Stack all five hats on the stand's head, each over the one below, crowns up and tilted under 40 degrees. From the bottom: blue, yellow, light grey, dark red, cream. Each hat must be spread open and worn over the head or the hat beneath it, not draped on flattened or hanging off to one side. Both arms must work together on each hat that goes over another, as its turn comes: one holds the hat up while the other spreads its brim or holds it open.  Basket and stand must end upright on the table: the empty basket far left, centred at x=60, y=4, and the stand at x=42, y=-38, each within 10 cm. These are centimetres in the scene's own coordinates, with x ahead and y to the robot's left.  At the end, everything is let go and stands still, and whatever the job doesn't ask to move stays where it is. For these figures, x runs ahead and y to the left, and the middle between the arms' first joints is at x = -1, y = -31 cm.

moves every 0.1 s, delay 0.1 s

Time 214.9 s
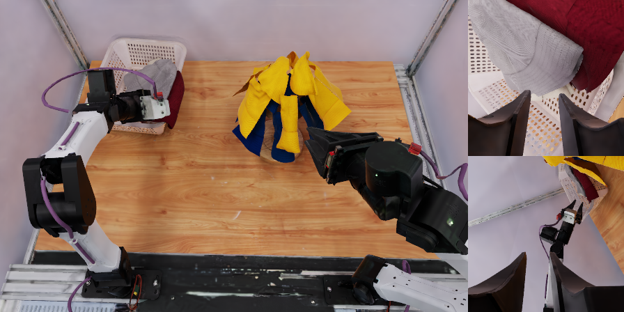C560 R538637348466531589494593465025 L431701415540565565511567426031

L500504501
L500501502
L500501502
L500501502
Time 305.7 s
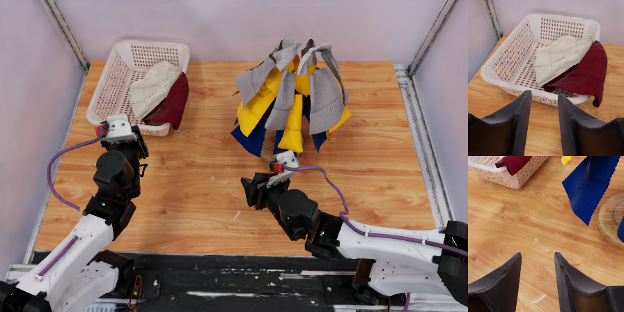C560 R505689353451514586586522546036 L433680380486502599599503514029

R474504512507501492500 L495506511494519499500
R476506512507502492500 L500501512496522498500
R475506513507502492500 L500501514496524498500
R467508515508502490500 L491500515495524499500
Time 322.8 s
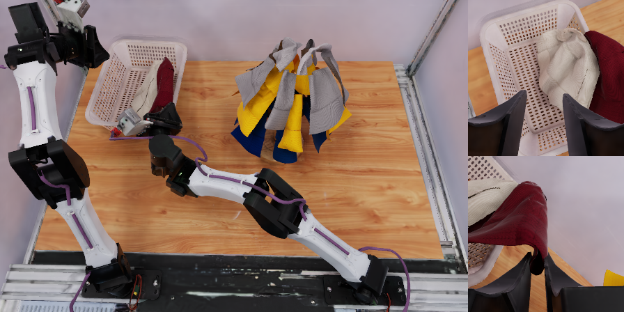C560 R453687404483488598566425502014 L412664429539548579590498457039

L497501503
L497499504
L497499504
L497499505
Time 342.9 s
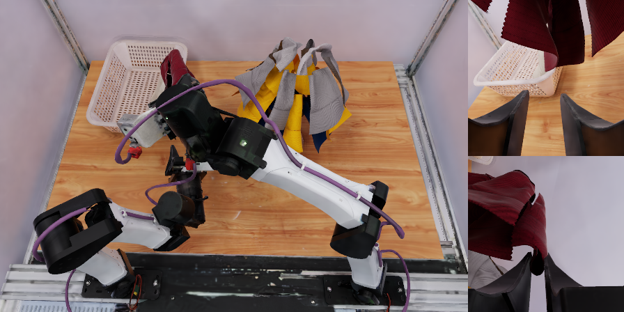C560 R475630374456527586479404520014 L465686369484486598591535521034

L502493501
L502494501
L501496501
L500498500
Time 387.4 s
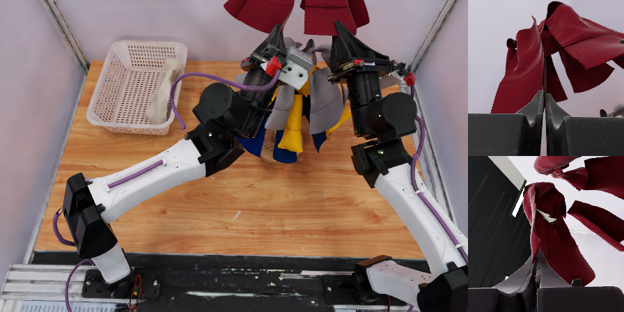C560 R550605386486456589452582533002 L522607384541454579587546482002

R505500500501502498498 L501504503500497503499
R504500500500502498498 L500505503500497503499
R504500500500502498498 L501505503500497503499
R504501500500502498498 L500505503500497503499
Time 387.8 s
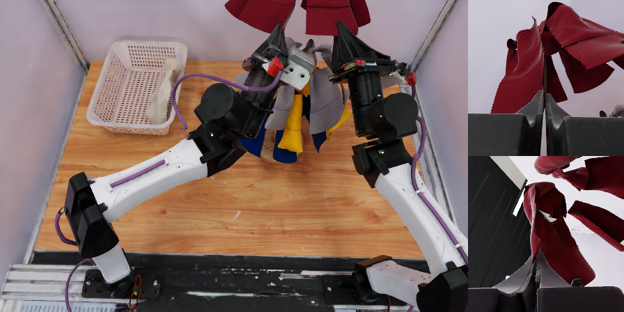C560 R550605386485455588452581533002 L523606384541453578587547483002

R504501500500502498498 L500505503499497503499
R503501501500502498498 L499504503499497503499
R502502501 L499504502499498502499
R501502502 L498504502499498502499
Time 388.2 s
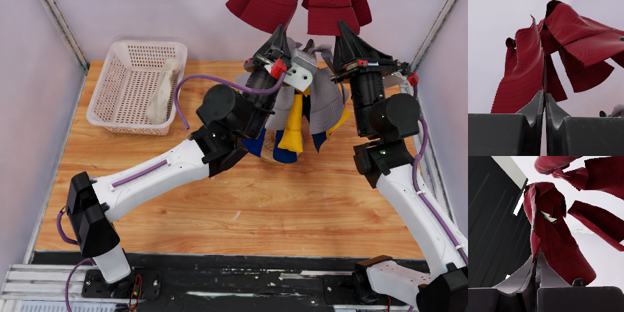C560 R551605386485455588452581533002 L523607384541453578586548483002

R501502502 L499504503
R501502502 L499505502
R501502502 L499504502
R501502502 L499504502
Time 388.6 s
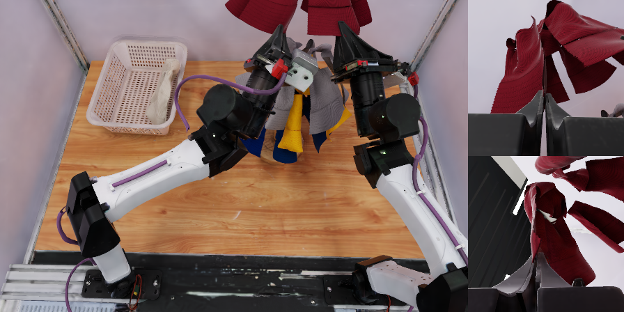C560 R551605386485455588453582534002 L523607384541454579586549484002

R501502501 L500503502
R501501501 L500503501
R501501501 L500502501
hold
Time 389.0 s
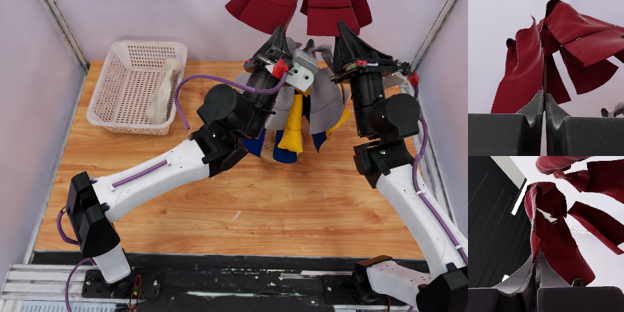C560 R551605386485455588454582534002 L523607384541454579586549484002

hold
R504508505500502500498 L503510506500501500499
R507517510501503500498 L506518512501502500499
R509524513501504500498 L508526516501503500499
R509527515502504501498 L507530518502504499499
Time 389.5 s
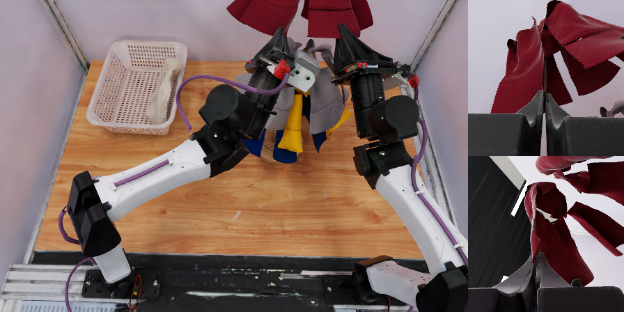C560 R552609387487455589455582535002 L525611386541455579585550484002

R505526512503503501498 L504528515503504498499
R503523507504502501498 L502524508504505497499
R502512501505502501498 L500513503504504496499
R501509498505501501498 L499510500504504496499
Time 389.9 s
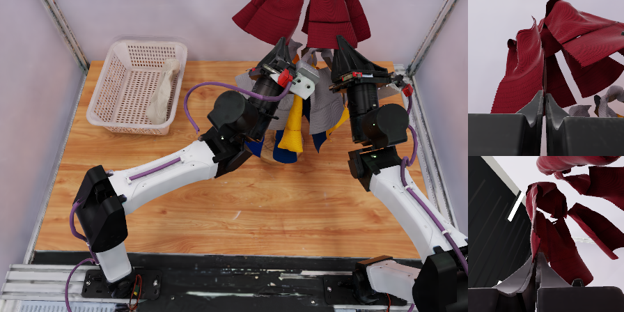C560 R554618390489456589456583535002 L526621390543456579584552483002

R501507498505501501498 L499509499504504496499
R500511498504501501498 L498512499504504497499
R499508500503500501498 L498509500503503497499
R499506500503500501498 L497507501503503497499
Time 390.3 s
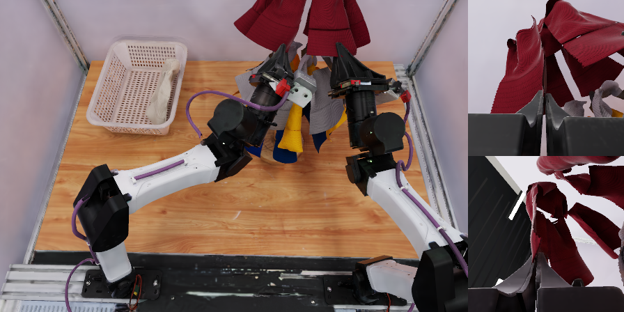C560 R554622389490454588456582537002 L526624389544455578584552483002

R499504500504500501498 L497506501503503497499
R499507500503500501498 L497509501503503497499
R498509500 L497510501503502498499
R498509500 L497510501503502498499
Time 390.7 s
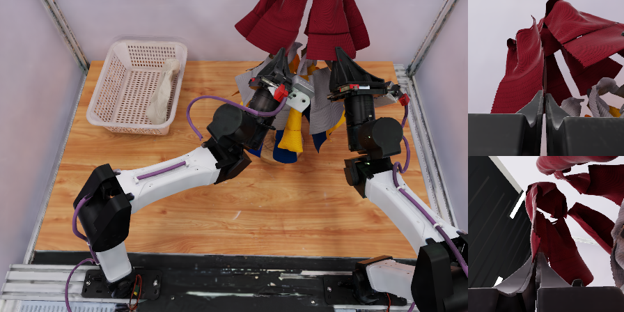C560 R554623389490453588457581539002 L526626389544453577584551482002

R498506500 L497507501502502498499
R498504501 L497505501502502498499
R498502501 L497502502502502498499
R498501501 L497502502502502498499
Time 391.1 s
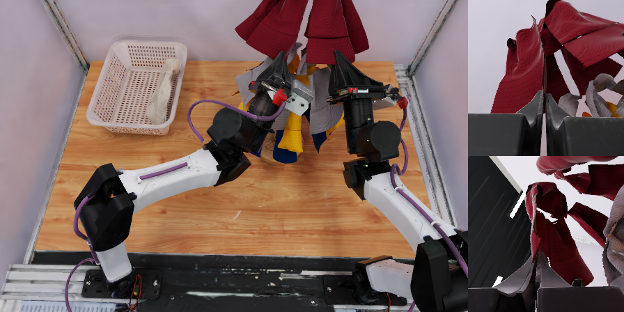C560 R554625389490452587457581540002 L526627389545453576584551482002

R498501501 L497502502502502498499
R498502502 L497503502
R498502502 L497503502
L498501501
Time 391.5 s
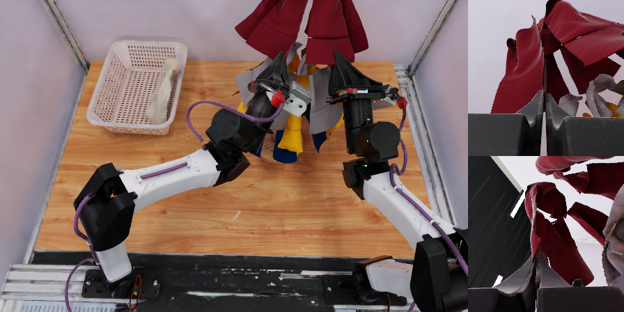C560 R554626389490452587457581540002 L526628389545451575584551482002

hold
R500498499
hold
hold
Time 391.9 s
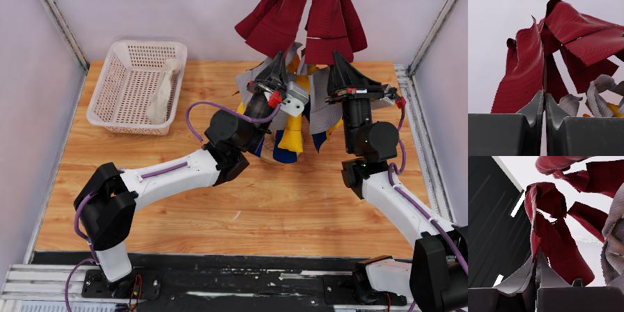C560 R554625389490451587456580540002 L526628389545450574585550482002

hold
hold
R501506498501500501498 L500507498
R501512496502500501498 L500513495501499501499
R501518494503499501498 L500518493502498501499
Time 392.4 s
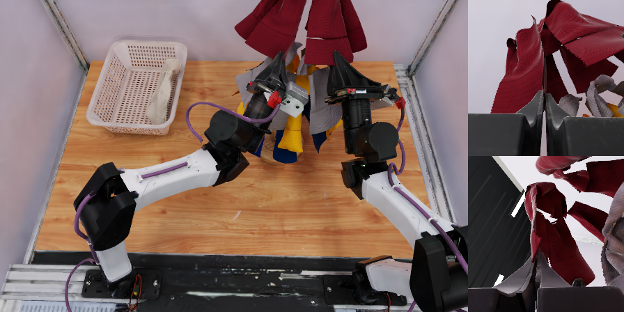C560 R554626389490451587456580541002 L526629389545450574585550482002

R501517492504499501498 L500518491503498500499
R500513489505499501498 L500514488504498499499
R500510487506498500498 L500510485505497499499
R500503489505498500498 L499504487504497499499
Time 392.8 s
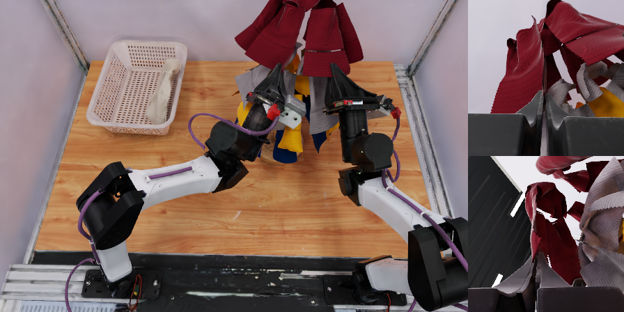C560 R554634387490451586456580541002 L525636388546450574584551482002

R499501489505498500498 L499502487504497499499
R498501489505498500498 L497503488503497499499
R498503489504498500498 L497505488502496499499
R499502492503498499498 L498504490501496499499
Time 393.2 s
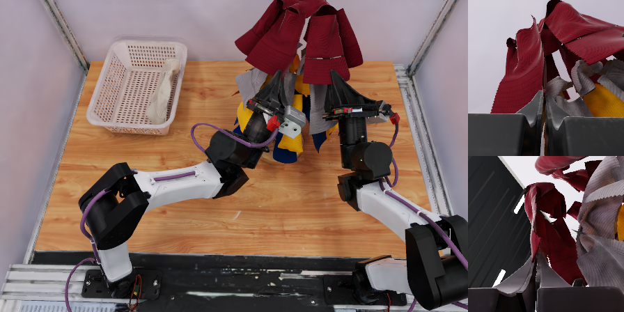C560 R554636384490448585455578543002 L526638385546447572584551484002

R499501493503499499498 L498503491501496499499
R498501493503498499498 L498503491501496499499
R498504492503499499498 L498506491501496499499
R498504492503499499498 L498507491501496499499
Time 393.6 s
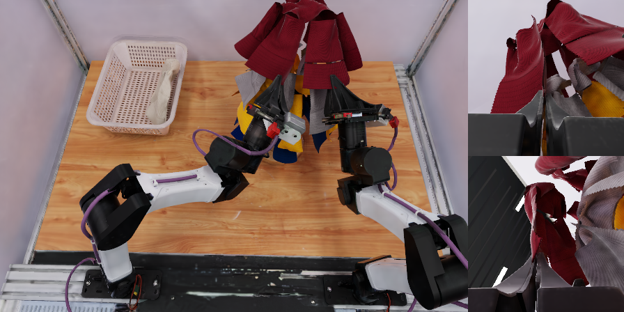C560 R554637383489447584455578544002 L526639383545446571585551485002

R498503494 L497505493501496500499
R499500496 L497502494500497500499
R499498497 L498500496500497500499
R499498498 L498500496500497500499
